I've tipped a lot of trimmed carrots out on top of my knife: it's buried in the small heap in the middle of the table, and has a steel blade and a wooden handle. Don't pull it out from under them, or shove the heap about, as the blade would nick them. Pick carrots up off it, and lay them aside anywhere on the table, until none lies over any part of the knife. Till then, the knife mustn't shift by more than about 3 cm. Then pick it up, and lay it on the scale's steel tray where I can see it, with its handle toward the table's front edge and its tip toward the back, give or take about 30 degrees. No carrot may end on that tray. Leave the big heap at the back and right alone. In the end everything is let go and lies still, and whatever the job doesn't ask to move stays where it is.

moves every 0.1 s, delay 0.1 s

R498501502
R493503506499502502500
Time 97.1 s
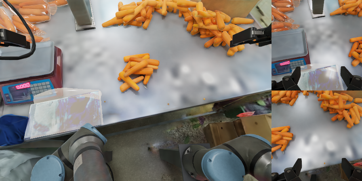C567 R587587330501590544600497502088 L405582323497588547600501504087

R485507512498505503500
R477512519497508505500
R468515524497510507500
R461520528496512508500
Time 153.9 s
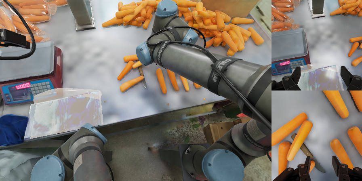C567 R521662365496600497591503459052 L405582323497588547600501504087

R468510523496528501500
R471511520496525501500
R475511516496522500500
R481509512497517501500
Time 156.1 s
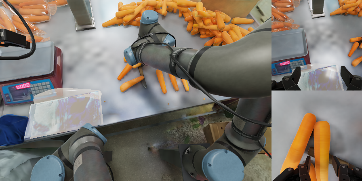C567 R505681375491599493563500423052 L405582323497588547600501504087

R500504499499500500460
R500502500499500500460
R500501500499500500460
R500501500500500500463
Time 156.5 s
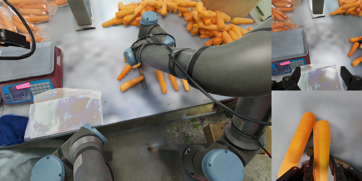C567 R505682375491599492564500423033 L405582323497588547600501504087

R500501500500500500470
R500500500500500500470
R501500500500500500470
hold
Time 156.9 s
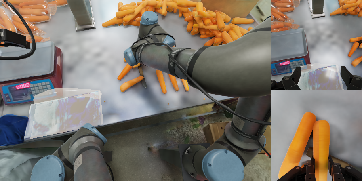C567 R505682375491599492564500423030 L405582323497588547600501504087

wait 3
R500491500
R500482500
R500459500
R499442501
R507433505503492500490
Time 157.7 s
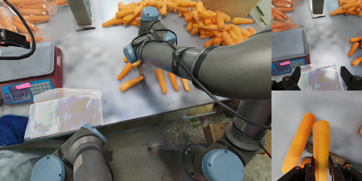C567 R505674375491599492564499423030 L405582323497588547600501504087

R515437508505484499490
R514461507504486499490
R506482503502494499490
hold
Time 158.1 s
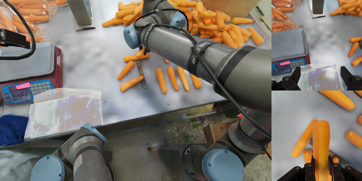C567 R509655376493600495574501432030 L405582323497588547600501504087

hold
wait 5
R501499502
R505501505501498501490
R512504510502495501490
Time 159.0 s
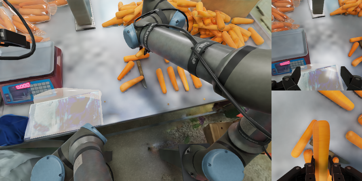C567 R509655377493600495574501433030 L405582323497588547600501504087

R519508514502491501490
R526511518503489500490
R532513522504487500490
R538514524505485500490
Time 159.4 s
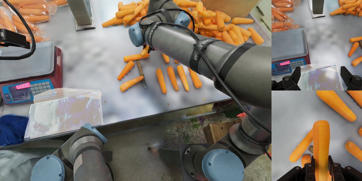C567 R516657382493600498581505441030 L405582323497588547600501504087

R543516525505483500490
R547517525505482500490
R550518525505481499490
R553518524506480498490
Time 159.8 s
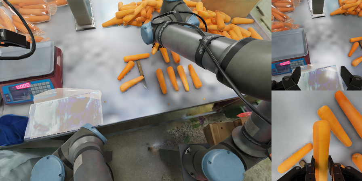C567 R531662391493600503591508460030 L405582323497588547600501504087

R554518523506480498490
R555518521506480498490
R556518518505481497490
R555517515505481497490
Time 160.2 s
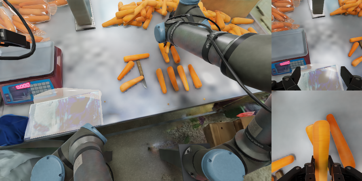C567 R551668399493599509599508485030 L405582323497588547600501504087

R553516513504482496490
R549515511504483497490
R544514508503485496490
R538512506503488497490
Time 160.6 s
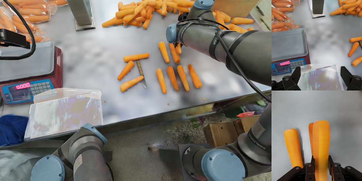C567 R569673403495599513600504508030 L405582323497588547600501504087

R531510504502490497490
R524508503502493498490
R515506501501495499490
R508504500
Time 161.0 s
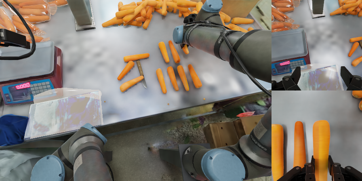C567 R580675405497599516598500520030 L405582323497588547600501504087

R503503499
R501502499
R500502499
hold
R501502500
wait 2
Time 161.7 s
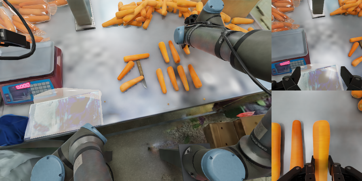C567 R581676405497599516598500521030 L405582323497588547600501504087

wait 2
R500506500
R500512500
R500517499
R500517499
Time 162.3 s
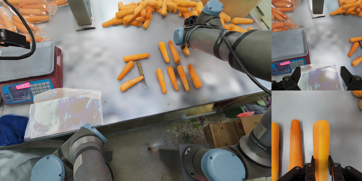C567 R581679405496599516598500521030 L405582323497588547600501504087

R500517499499500500490
R500517500
R500513499
R501507500500500499522
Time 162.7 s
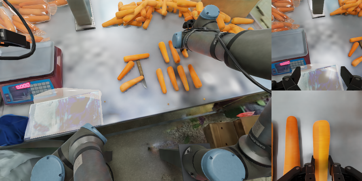C567 R581685405496599515598500521030 L405582323497588547600501504087

R501504499500500499522
R500500500500500500522
R499497500500500500517
R499478499
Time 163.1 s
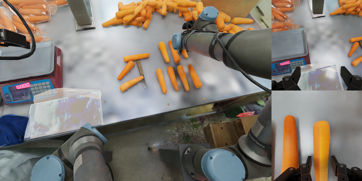C567 R581686405497599515598500521049 L405582323497588547600501504087

R500459500
R492441495499509501511
R485438489498517501511
R482451487497523501511
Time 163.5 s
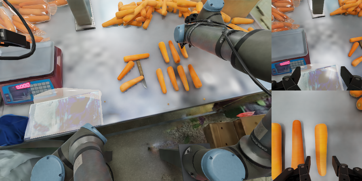C567 R580672403497599514599500515057 L405582323497588547600501504087

R484466489498522501500
R491486494498514501500
R496492497500506500500
hold
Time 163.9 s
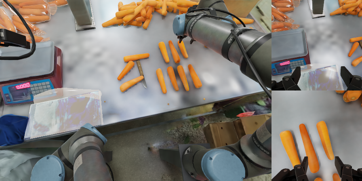C567 R575660400499599512600502492063 L405582323497588547600501504087

hold
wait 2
R497500499
R491501497499502501500
R482502495499504501500
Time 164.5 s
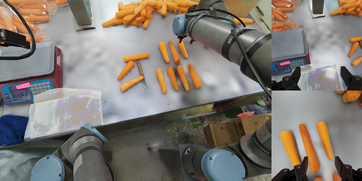C567 R574660400500599512600501492063 L405582323497588547600501504087

R473502492499507501500
R464503489499509501500
R458504485499511502500
R452505481498512502500
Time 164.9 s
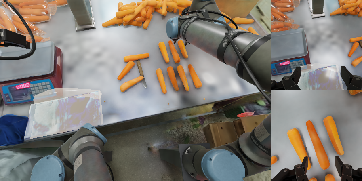C567 R564661397499599511598503483063 L405582323497588547600501504087

R447505477498513502500
R443506474498515502500
R441507470498516502500
R441507466497517501500
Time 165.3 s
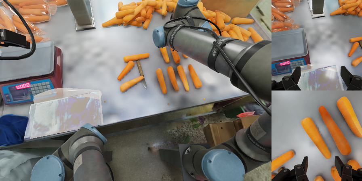C567 R545663389498600509594505466063 L405582323497588547600501504087

R441506463497517501500
R442507459497518501500
R445507458498518501500
R447507456497518501500
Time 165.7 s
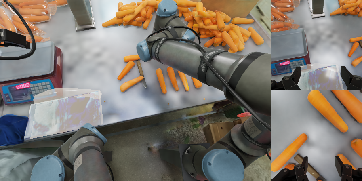C567 R523666376499600506584504446063 L405582323497588547600501504087

R451506455498517500500
R455506455498517500500
R460506456498516500500
R465506459498515500500
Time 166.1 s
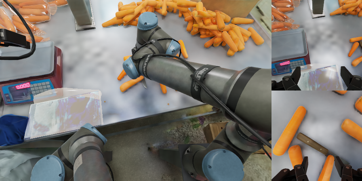C567 R506668360499600503570503429063 L405582323497588547600501504087

R469506461498513500500
R473505465499512500500
R478504469499510500500
R483503475499509499500
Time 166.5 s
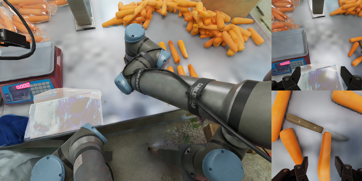C567 R494670346500600501557501418063 L405582323497588547600501504087

R489502481499506499500
R494502489499504500500
R498501495
hold
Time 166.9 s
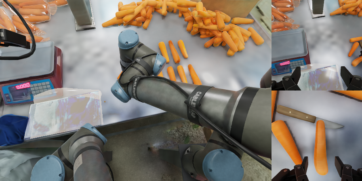C567 R490671340500600500551500414063 L405582323497588547600501504087

hold
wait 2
R500506500
R500512500
R500517500
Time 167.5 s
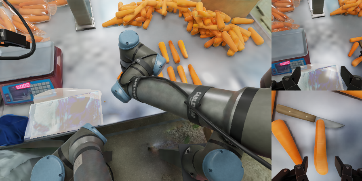C567 R490672340500600500551500414063 L405582323497588547600501504087

R500517500
R500517500
R500518499
R500518499
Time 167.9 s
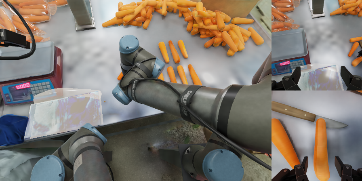C567 R490678340500600500551500414063 L405582323497588547600501504087

R500518499
R500517500
R500514500
R500510500
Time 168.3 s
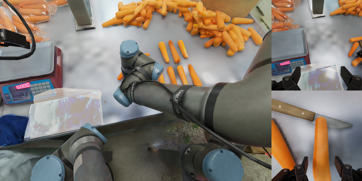C567 R490684340500600500551500414063 L405582323497588547600501504087

R500507500
R500504500500500499460
R500502500500500499460
R500501499500500499460
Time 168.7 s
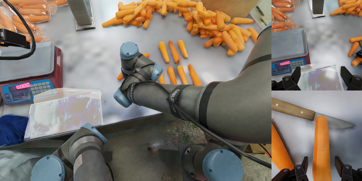C567 R490686340500600500551500414055 L405582323497588547600501504087

R500501500500500500460
R500501500500500500461
R500501500500500500461
R501501500500500500461
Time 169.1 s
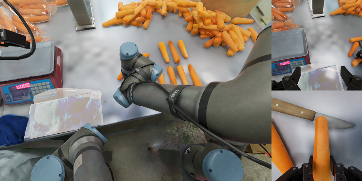C567 R490686340500600500551500414039 L405582323497588547600501504087

hold
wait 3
R501491500
R501482500
R500459500
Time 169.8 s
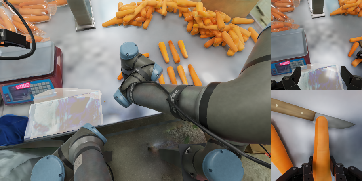C567 R490685340500600500551500414039 L405582323497588547600501504087

R499442501
R508432502500492501490
R517434503500483501490
R531440505499477501490
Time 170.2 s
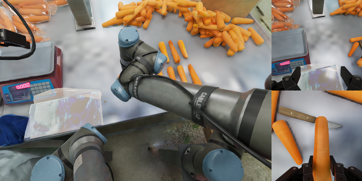C567 R492665340500600499556499417039 L405582323497588547600501504087

R537443506499477501490
R533457506499478501490
R523468504499477501490
R510485502499486500490
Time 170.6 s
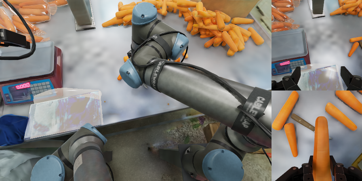C567 R504647341500600498577499436039 L405582323497588547600501504087

R504493501500494500490
hold
hold
hold
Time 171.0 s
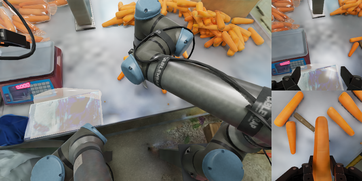C567 R506645342500600498582498443039 L405582323497588547600501504087

hold
R501499501
R506501504500498500490
R514504509500496500490
R523508514500494500490
R530512518500493500490
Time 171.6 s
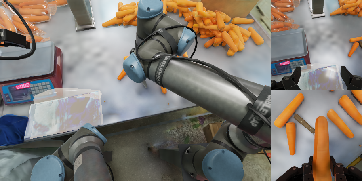C567 R509645344500600498584499446039 L405582323497588547600501504087

R537514521500491499490
R544516523500489499490
R550518524500488499490
R556519523499487500490
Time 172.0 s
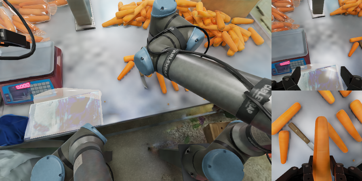C567 R522650351501600498590498456039 L405582323497588547600501504087

R560520522499487500490
R564521519499486500490
R567522516499485499490
R570522513499484499490
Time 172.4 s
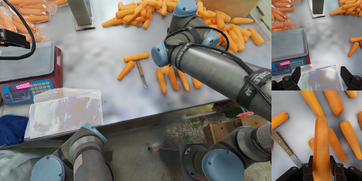C567 R544657358501600497596498472039 L405582323497588547600501504087

R571522510499485500490
R570522506498485501490
R569521501498486500490
R566520497498486500490
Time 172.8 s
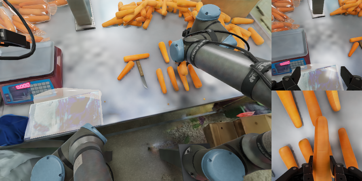C567 R570665361502600496600498491039 L405582323497588547600501504087

R563519494499487500490
R558518493498487501490
R553516491498488501490
R547514490498489501490
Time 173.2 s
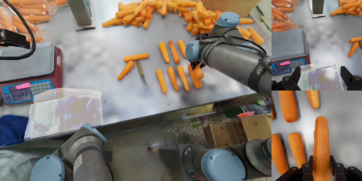C567 R592671359502600494600498508039 L405582323497588547600501504087

R540512489499491501490
R531510490499493501490
R523508492499495501490
R514505495
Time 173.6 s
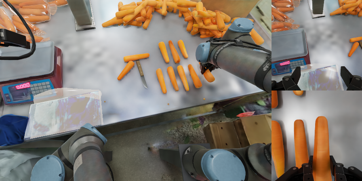C567 R605675355502600493598500519039 L405582323497588547600501504087

R507503498
R502502499
hold
hold
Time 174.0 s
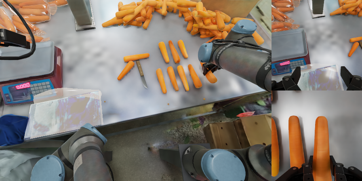C567 R608676354501600493598500520039 L405582323497588547600501504087

hold
R500507500
R500513500
R501517500
R501517500
R501517500
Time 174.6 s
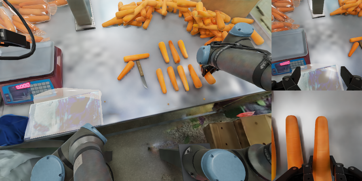C567 R608680354501600493598500520039 L405582323497588547600501504087

R500517499
R500512499
R500507500500500500520
R500503500500500500520
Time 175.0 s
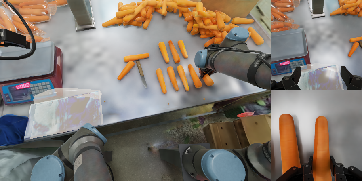C567 R608685354501600493598500520039 L405582323497588547600501504087

R500499500500500500520
R500496500500500500515
R500477500
R500459501
